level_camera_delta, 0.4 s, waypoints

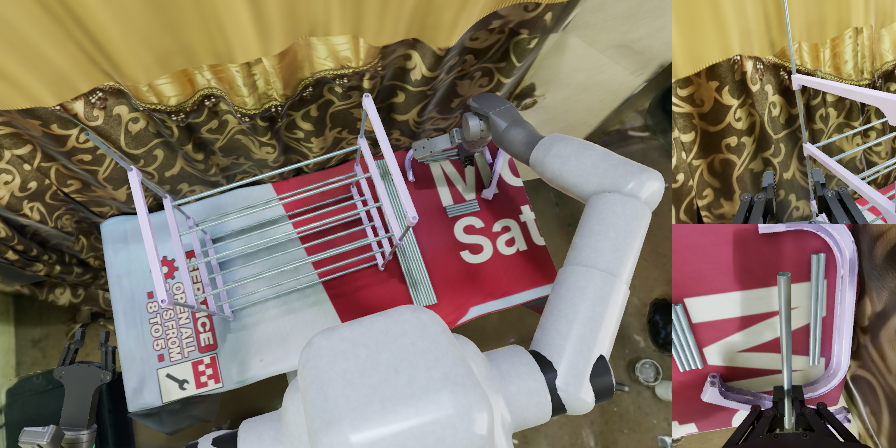R 324 1114 458, 8 99 13, -20 -11 97, 6. L -396 768 2, 9 -7 99, 99 8 -8, 30. Camera 1231, 0 97 24, 100 0 0

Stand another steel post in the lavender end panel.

R463329482507499531494 L500500500500500500500
